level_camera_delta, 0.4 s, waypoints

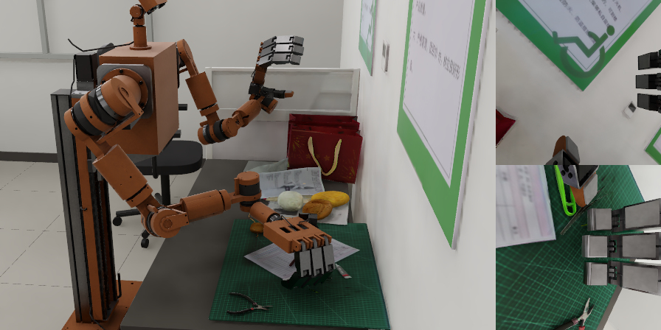R 182 839 1391, 6 99 13, 33 -14 93, 12, tips -135 -60 124, -116 -78 114, -89 -100 112, -68 -126 103. L 168 457 2171, 92 38 -8, 37 -92 -6, 121, tips -131 38 143, -217 178 106, -191 209 105, -162 233 93. Camera 866, 0 34 94, 100 0 0

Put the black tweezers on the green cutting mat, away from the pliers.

R390504553491487501499i500500500m500500499r500500500 L501499503500500500500t500500500i501499501m501499501r500500500
